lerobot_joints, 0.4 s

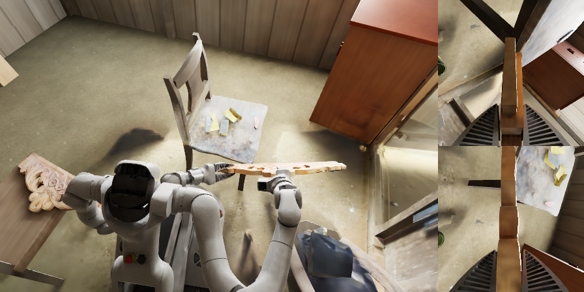R joints -144 -20 98 -145 -3 19 43, 267 -508 208, 70 -8 -71, 71 17 68, 35. L joints 59 13 59 -133 -124 -31 35, 332 -290 80, 49 -81 -32, 73 18 66, 35. Camera -317 -308 1188, 58 8 -81, 13 -99 0
{"right_j1.pos": -144.1, "right_j2.pos": -20.0, "right_j3.pos": 98.1, "right_j4.pos": -144.9, "right_j5.pos": -3.0, "right_j6.pos": 19.2, "right_j7.pos": 43.3, "right_grip.pos": 29, "left_j1.pos": 58.7, "left_j2.pos": 12.6, "left_j3.pos": 58.9, "left_j4.pos": -132.8, "left_j5.pos": -124.3, "left_j6.pos": -31.5, "left_j7.pos": 35.5, "left_grip.pos": 29}

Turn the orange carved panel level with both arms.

{"right_j1.pos": -133.6, "right_j2.pos": -17.5, "right_j3.pos": 83.6, "right_j4.pos": -142.8, "right_j5.pos": -18.0, "right_j6.pos": 22.4, "right_j7.pos": 29.7, "right_grip.pos": 0, "left_j1.pos": 57.4, "left_j2.pos": 12.1, "left_j3.pos": 63.2, "left_j4.pos": -131.8, "left_j5.pos": -110.7, "left_j6.pos": -33.8, "left_j7.pos": 32.5, "left_grip.pos": 25}
